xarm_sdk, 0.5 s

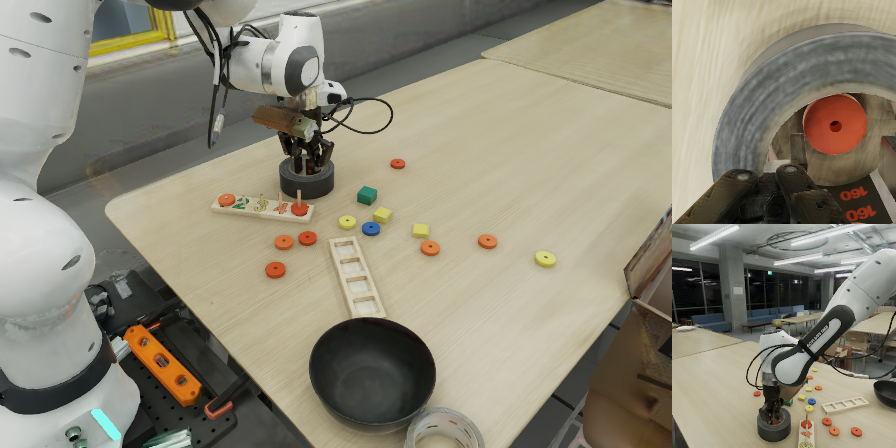R 592 222 34, 0 0 -100, -24 97 0, 41. Camera 3 -516 602, 54 58 -61, 74 -68 0
arm.set_servo_cartesian([591.9, 221.8, 34.5, -179.9, 0.0, -166.0])
arm.set_gripper_position(410)

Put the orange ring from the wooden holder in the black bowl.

arm.set_servo_cartesian([574.9, 224.1, 110.1, -180.1, -0.3, -166.9])
arm.set_gripper_position(554)
